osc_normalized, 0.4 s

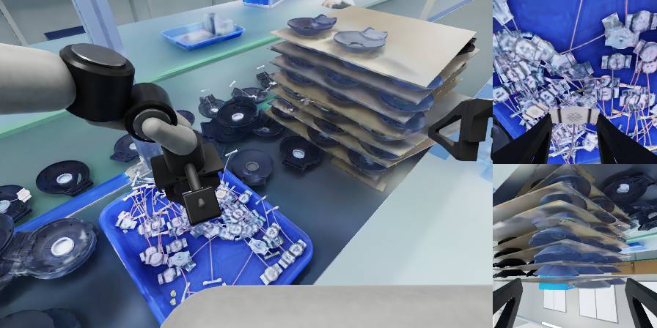R 324 -243 262, 77 4 -63, -3 100 4, 89. L 327 150 109, 0 0 -100, -38 92 0, 38. Base. Camera 64 60 466, 70 -1 -72, 0 -100 0

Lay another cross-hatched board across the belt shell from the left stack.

[0.000, 0.000, 0.000, 0.000, 0.000, 0.000, -0.98, 0.045, 0.244, 0.049, 0.002, -0.017, 0.271, 0.26, 0.000, 0.000, 0.000]
